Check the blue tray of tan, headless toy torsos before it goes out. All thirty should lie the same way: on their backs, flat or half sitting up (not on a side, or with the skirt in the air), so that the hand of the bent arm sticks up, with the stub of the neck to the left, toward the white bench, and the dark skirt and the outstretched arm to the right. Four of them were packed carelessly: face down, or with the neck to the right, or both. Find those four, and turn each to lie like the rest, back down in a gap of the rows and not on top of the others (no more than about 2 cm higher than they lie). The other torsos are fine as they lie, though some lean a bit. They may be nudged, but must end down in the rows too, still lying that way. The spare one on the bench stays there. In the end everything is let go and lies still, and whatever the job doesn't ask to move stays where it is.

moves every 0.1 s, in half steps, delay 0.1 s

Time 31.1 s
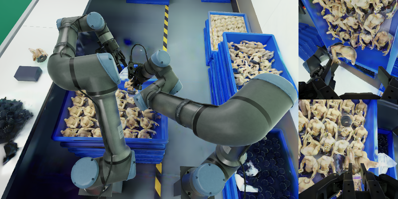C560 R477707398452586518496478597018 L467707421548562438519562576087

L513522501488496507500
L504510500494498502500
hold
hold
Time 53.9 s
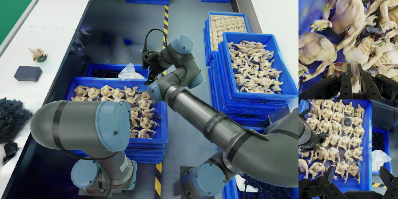C560 R495681392452586518496478597087 L465755360490598520434479573014

hold
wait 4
L500484504501492491490
L497468508501484480490
L496456512501480474490
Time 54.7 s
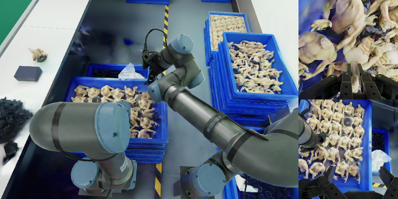C560 R495681392452586518496478597087 L465753360493598519432481571014

L495458510500480472490
L496456512499480475490
L496456512500480477490
L500446511496482491490
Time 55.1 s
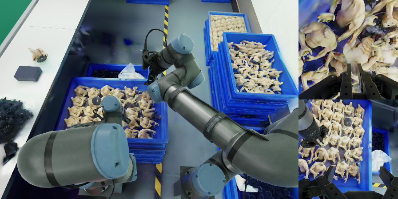C560 R495681392452586518496478597087 L464745362507598519421494561014

L501438508493486505490
L503418507490490514490
L504406505491494516490
L503434503495498508490
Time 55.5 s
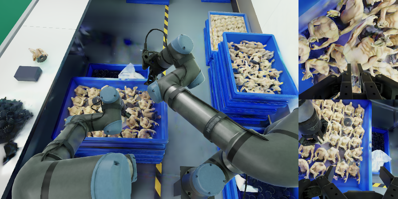C560 R495681392452586518496478597087 L464733363503599515416494554014

L503472501
hold
hold
hold
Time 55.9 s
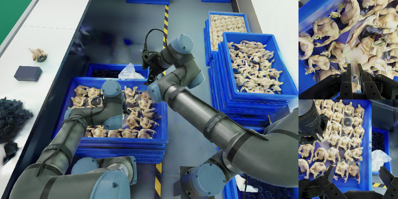C560 R495681392452586518496478597087 L464727364501599514416493554014

L491502499499512509490
L480502499498524518490
L472500500498534522490
L472498500498534522490
L472498500498534522490
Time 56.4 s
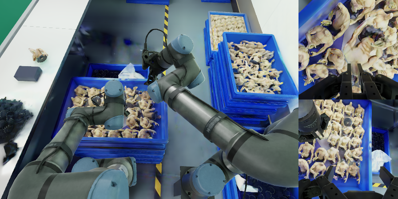C560 R495681392452586518496478597087 L461728363493599513426486566014

L472498500498534522490
L471498498498534522490
L471500498498534522490
L471500498498534522490
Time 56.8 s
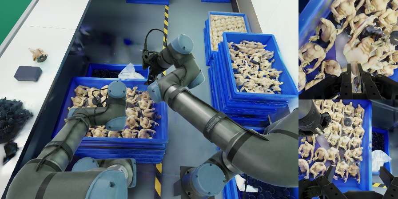C560 R495681392452586518496478597087 L456727363482597514445478581014

L471500498496534523490
L482500498497520514490
L485500499499518513490
L485498499499518513490
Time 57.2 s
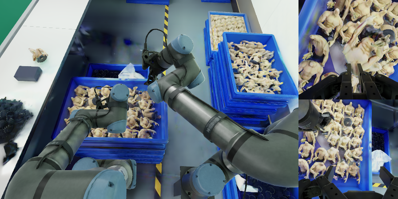C560 R495681392452586518496478597087 L451727363473595517463474589014

L480496499499524515490
L476488498497526516490
L467480498498530518490
L463474497498532522490
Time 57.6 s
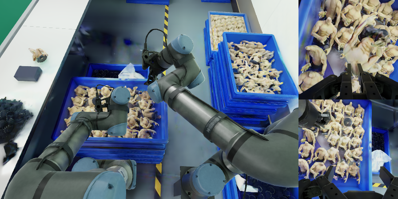C560 R495681392452586518496478597087 L448726362467592520480472594014

L461474498498532522490
L477484500480560527490
L489492500464588529490
L500500500452608531490
